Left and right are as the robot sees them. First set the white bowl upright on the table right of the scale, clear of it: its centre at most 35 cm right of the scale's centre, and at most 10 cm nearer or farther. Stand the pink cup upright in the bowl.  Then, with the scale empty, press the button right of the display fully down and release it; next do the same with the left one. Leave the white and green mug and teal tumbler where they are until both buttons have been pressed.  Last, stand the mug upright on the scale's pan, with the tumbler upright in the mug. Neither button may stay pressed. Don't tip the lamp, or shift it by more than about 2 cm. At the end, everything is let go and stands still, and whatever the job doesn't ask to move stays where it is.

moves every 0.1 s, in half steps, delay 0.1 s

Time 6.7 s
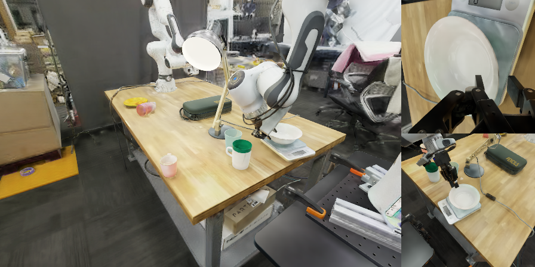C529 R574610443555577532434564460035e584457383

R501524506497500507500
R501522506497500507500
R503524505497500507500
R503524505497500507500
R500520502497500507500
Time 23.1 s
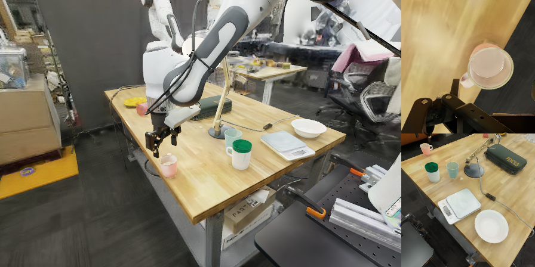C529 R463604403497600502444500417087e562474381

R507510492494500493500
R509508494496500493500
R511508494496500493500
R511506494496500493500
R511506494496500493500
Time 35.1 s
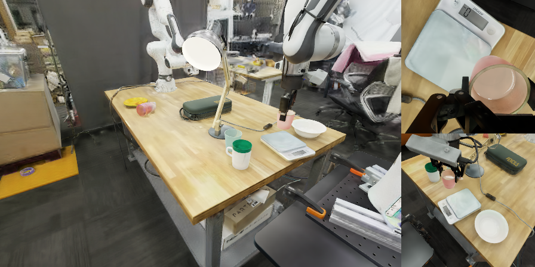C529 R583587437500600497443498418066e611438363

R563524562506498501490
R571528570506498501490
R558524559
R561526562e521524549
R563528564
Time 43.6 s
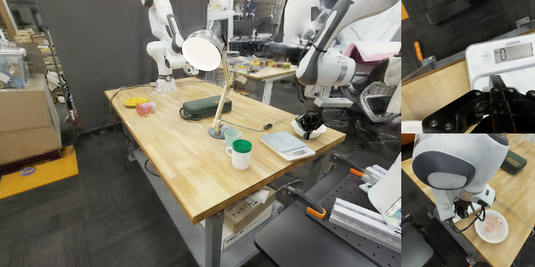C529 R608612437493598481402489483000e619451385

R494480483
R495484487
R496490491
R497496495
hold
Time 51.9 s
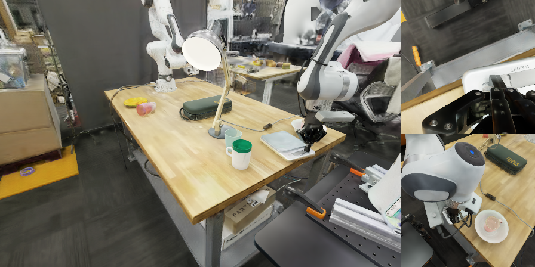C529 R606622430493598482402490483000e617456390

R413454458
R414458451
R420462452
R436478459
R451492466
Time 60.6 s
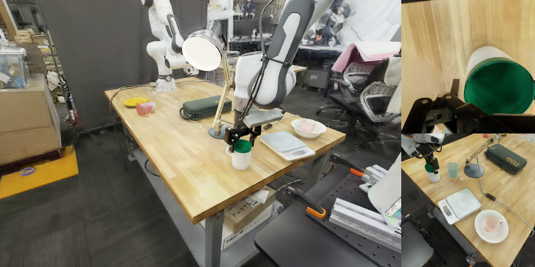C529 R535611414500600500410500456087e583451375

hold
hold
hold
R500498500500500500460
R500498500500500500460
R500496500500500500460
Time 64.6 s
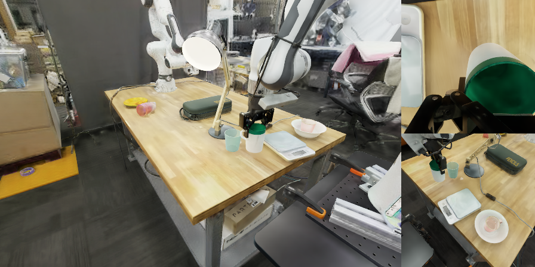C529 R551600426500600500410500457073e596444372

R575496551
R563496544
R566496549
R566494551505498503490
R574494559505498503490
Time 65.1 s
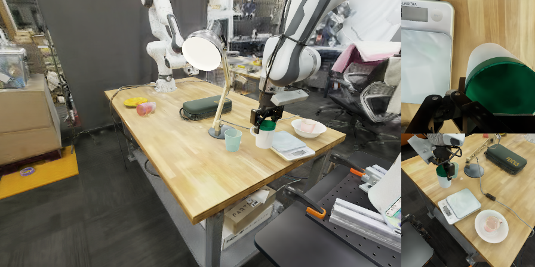C529 R563600433499600500410499457073e600444374

R561494552505498503490
R564494558505498503490
R564496560505498503490
R570496567
R558498557
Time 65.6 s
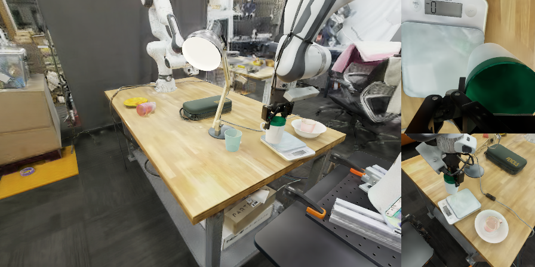C529 R575599441498600501410499457073e606445375

R557508555
R554514552
R552518550502500500490
R549520547
R535516537
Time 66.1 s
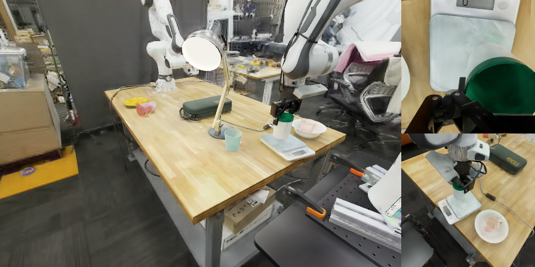C529 R586599449498600503410499457073e609446378

R521524528
R511528522
R508532519
R506532519
R507530521
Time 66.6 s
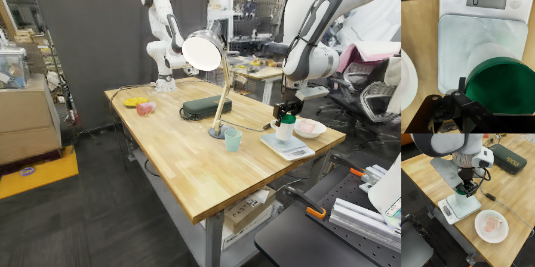C529 R588603450497600501409498458073e610448381

R507528521
R507528521504496499490
R507526521506496499490
R507520521506496499490
R507514521506496499490
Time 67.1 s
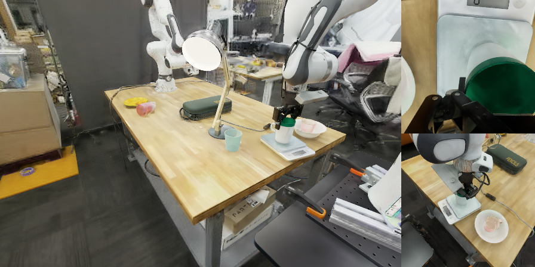C529 R588606450497600501409497458073e611450384

R504510520506496499490
R504506520506496499490
R504506518506496499490
R506506517504496499490
R505506515
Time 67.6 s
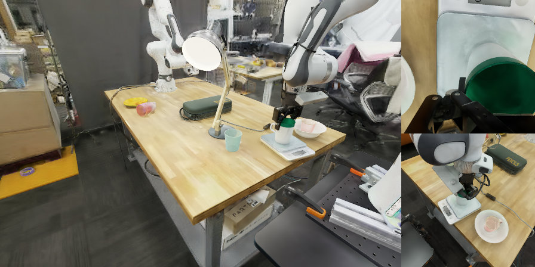C529 R588607451496600502409498458073e611451385

R505506511
R501504506
Re490502502
hold
hold
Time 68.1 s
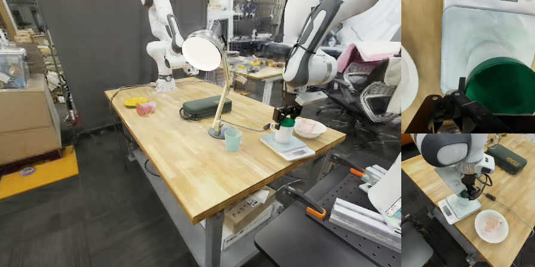C529 R589607453497600503410499456073e610451386

hold
hold
hold
hold
R499502496
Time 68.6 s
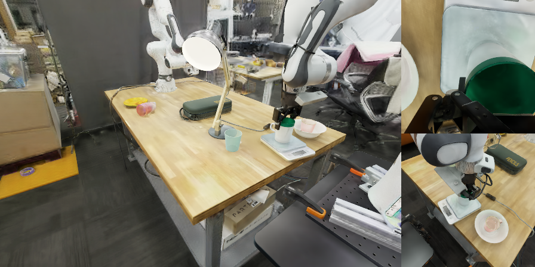C529 R589607453497600503410499456073e610451386

R499502496
R499502496
R499502496500500500515
R499502496500500500515
R499502496500500500515
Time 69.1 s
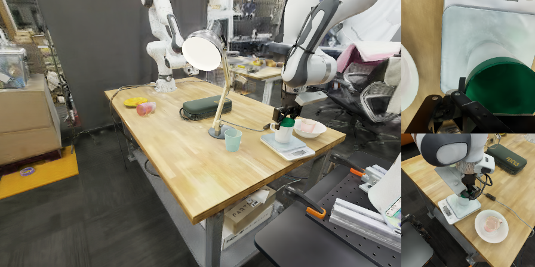C529 R589607453497600503410499456078e610451386

R499500496500500500510
R500472498
R498444500
R496400499
R492362493
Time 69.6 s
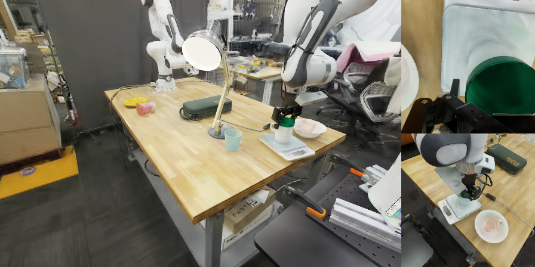C529 R589605454497600504410499456087e609450383

R464372483502500502500
R443396474505500503500
R434434461507500503500
R427474455505502503500
R420498460507504503500
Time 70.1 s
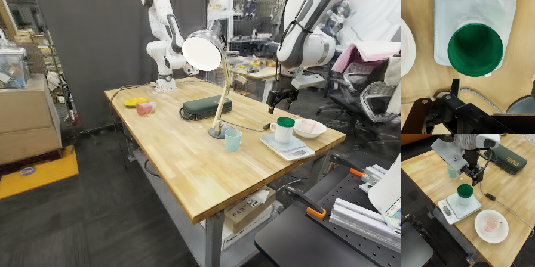C529 R578590454494599508411499455087e607443374

R415510467509504504500
R412516472511504504500
R413520476513502503500
R416524480513502503500
R416526482513502503500
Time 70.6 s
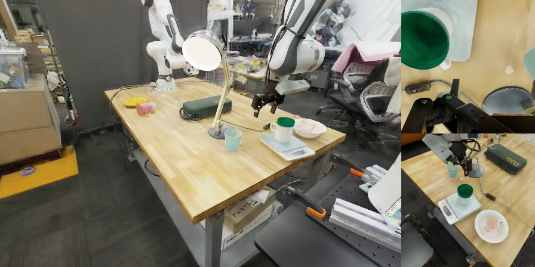C529 R560592450491598515410498455087e601444374

R415526484513502503500
R415526486513502503500
R413524488511502504500
R419522493511502504500
R430520497509502502500
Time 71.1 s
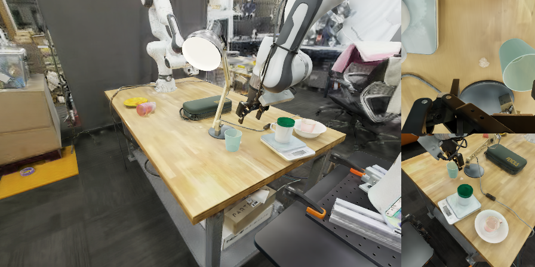C529 R544597446488597523410499456087e590448375

R441518501509502502500
R456514504507502503500
R464510504504502501500
R472508504504502501500
R474506504
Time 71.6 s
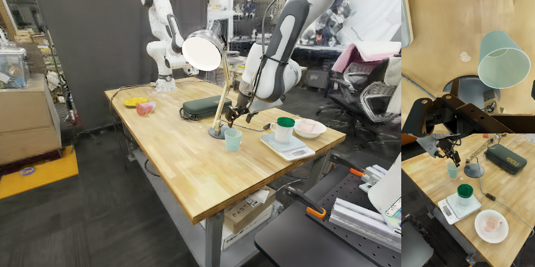C529 R535600446487595527410500456087e581451374

R476506501
R475506499502502502500
R478506501
R478506501
R484504500
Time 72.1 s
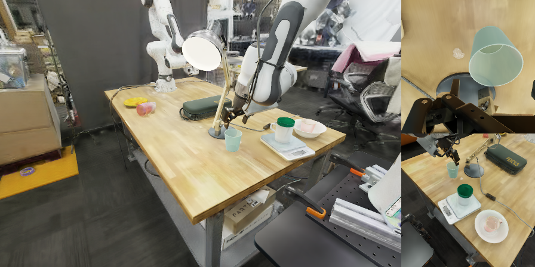C529 R532601446486595528410500455087e578453373

R488502501
R494502501
R496500501
hold
hold
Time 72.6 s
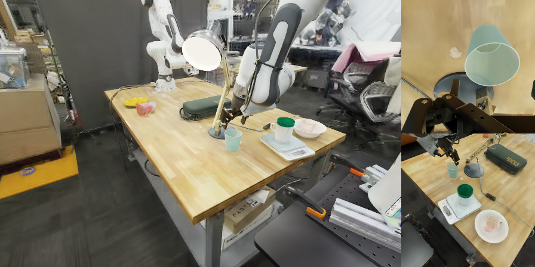C529 R531601446486595529410500456087e577453373

hold
hold
hold
hold
hold
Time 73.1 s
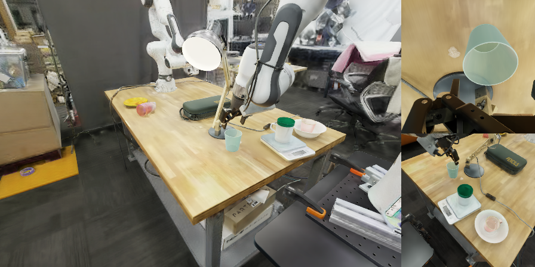C529 R530601446486595529410500457087e577454374

R502518502502500500500
R503536503
R501536504
R497540503
R495538505
R495534505
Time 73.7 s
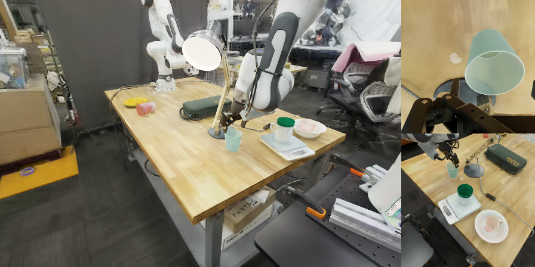C529 R531607446487595529410501456087e574457376

R495528505
R495524505
R495520505
R495520505
R495520505
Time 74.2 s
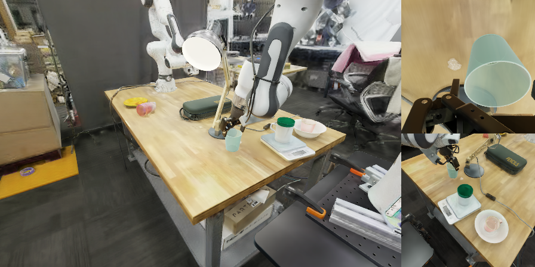C529 R531611446487595529410501456087e572461378

R495518505
R497512503
R497506503
R497502503
hold
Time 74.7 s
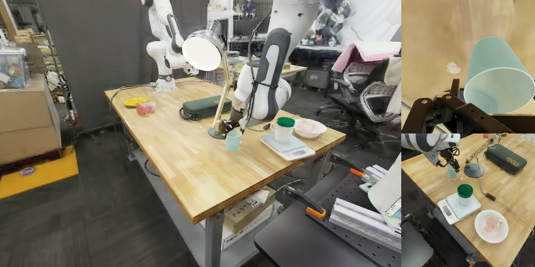C529 R530614446487595529410501456087e570463379

hold
hold
hold
hold
hold
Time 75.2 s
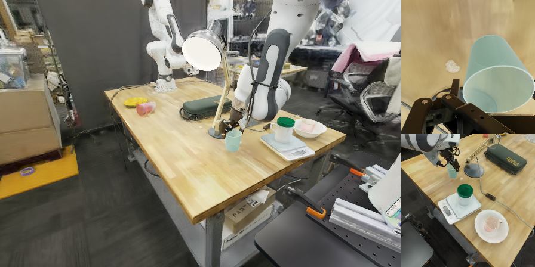C529 R530614447486595529410500456087e570463379

hold
hold
hold
hold
hold
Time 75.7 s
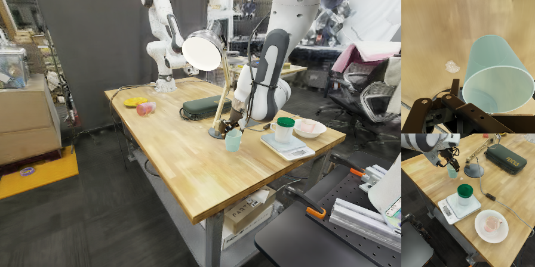C529 R530614447486595529410500457087e570463379

R502500500500498500460
R502498500500498500460
R502498500500498500460
R502498498500498500460
R502498498500500500460
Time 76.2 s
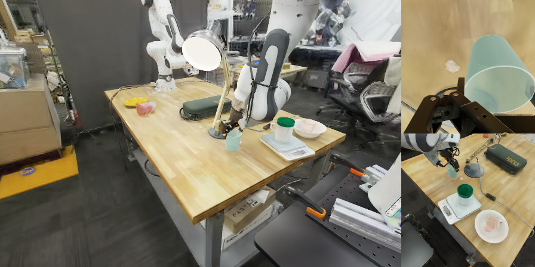C529 R530614447486594530410500456076e570463379

R502498498500500500460
R502480498
R502462498
R502440498
R503420495
R508430490
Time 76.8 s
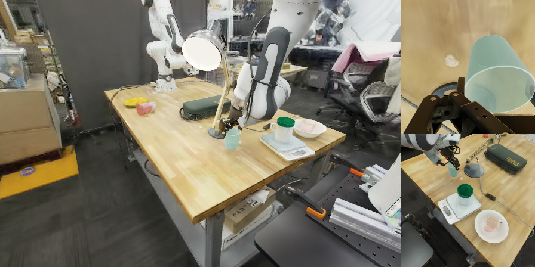C529 R528610448485594531410500456076e571461378

R513448485
R517468482
R517482482495500497490
R515490484495500497490
R510490490
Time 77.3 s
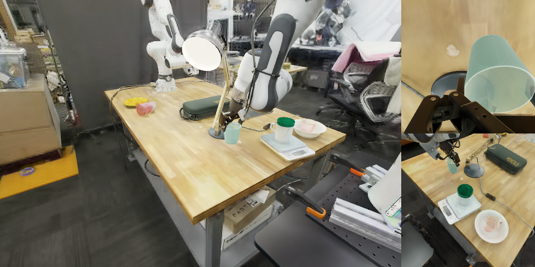C529 R529605447485594530410500456076e574457375

R505490495
R502492498
R500496498
hold
R496502499
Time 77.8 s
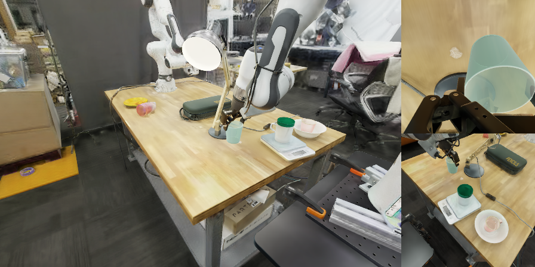C529 R531603447486594530410500457076e576455374

R496504501
R497504503
R498502502
R498502502
R498502502
R498502502
R498502502
R507476505
R515450505
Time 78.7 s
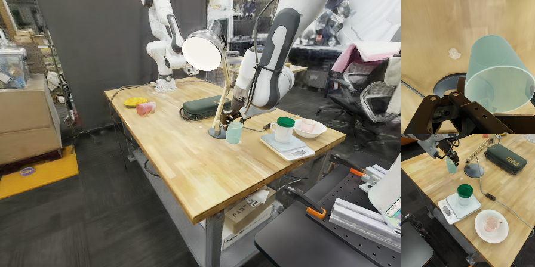C529 R530603446486595529410500456076e578454374

R553422509
R588400509
R620392506
R640392502
R632410496
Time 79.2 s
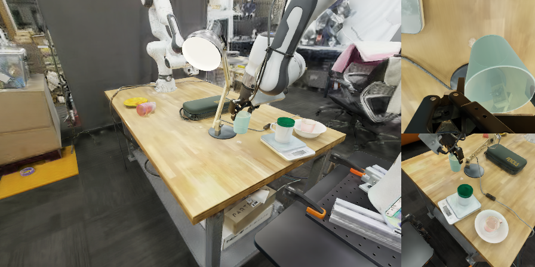C529 R544589452485594530410500457076e590446371

R617428491
R602446488
R568464485
R567474487
R572478490
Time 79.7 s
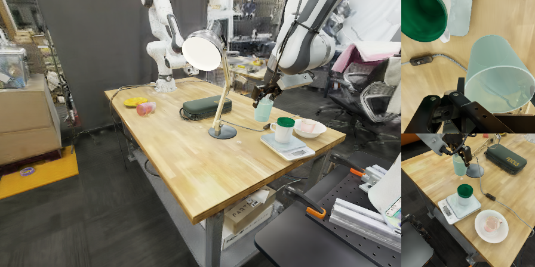C529 R563579453486594530410500456076e605439364

R585478496
R571480497
R573480498
R567482498
R563484498
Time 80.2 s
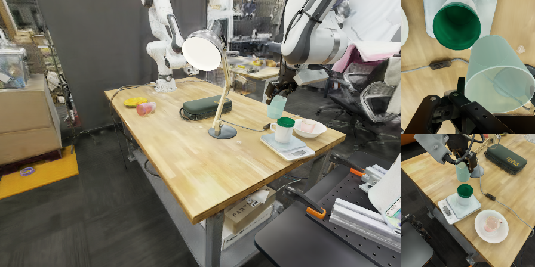C529 R577577454485595529411500455076e609437360

R559484497
R549486498
R532488495
R520498496
R513506493
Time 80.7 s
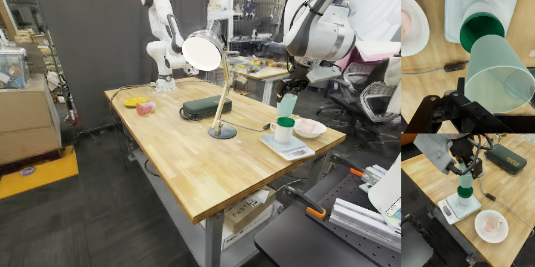C529 R586575455486595529411500455076e611436358

R511512494
R511516495
R510518500
R511520504
R510520506
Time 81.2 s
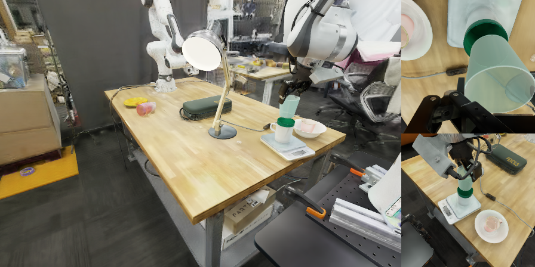C529 R588577453486595528411500454076e611436359

R506516507502506502490
R504512507504506501490
R502508508504504501490
R500506508504504501490
R499506506
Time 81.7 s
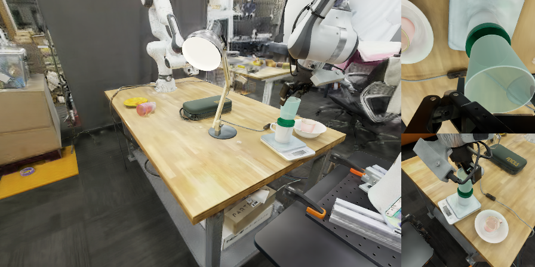C529 R589578453486595528411500455076e612437360

R499506506
R499506504
R498504502
hold
hold
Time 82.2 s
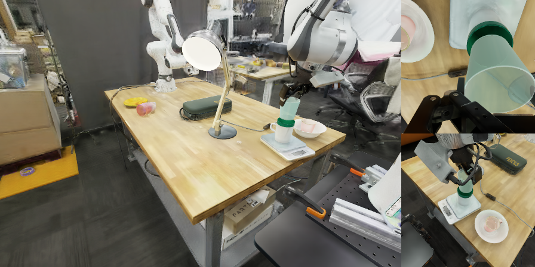C529 R589579454486595529410501455076e612437361

hold
hold
hold
hold
hold
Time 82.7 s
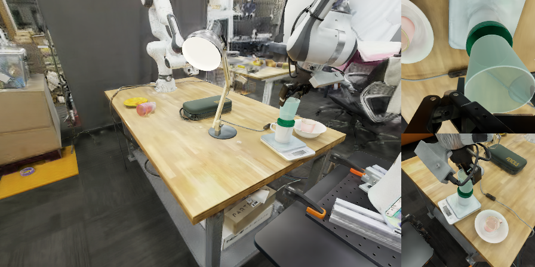C529 R588579454486595529410500456076e612437362

R500506500
R500512500
R500526500
R500538498
R500548498
R500550498
R498546500
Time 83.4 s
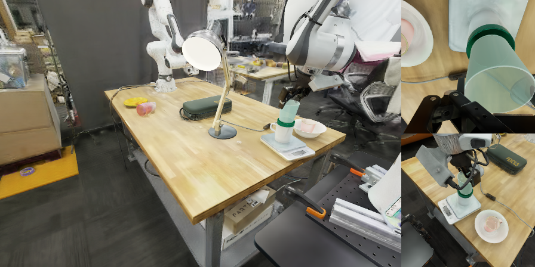C529 R589584454486594530410500457076e613439366

R498536502
R497528505
R495524507
R495524507
R495526507
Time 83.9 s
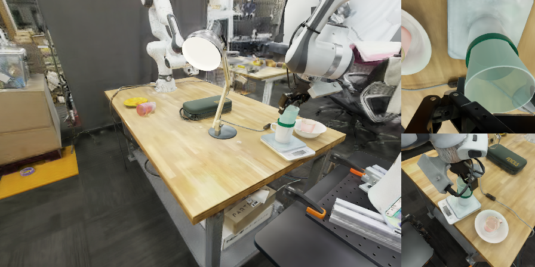C529 R589589453487595530410501457076e613441371

R496528509
R496524509
R494518510
R494512510
R494508510
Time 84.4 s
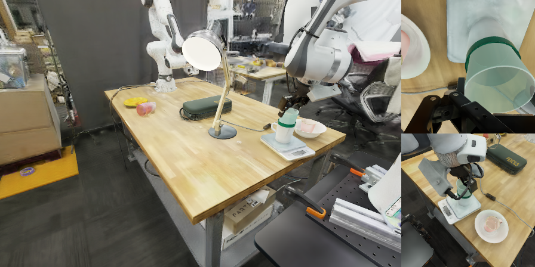C529 R589591453487595530409501458076e614443373

R494506510
R496506509
R495506507
R497506505
R497504505
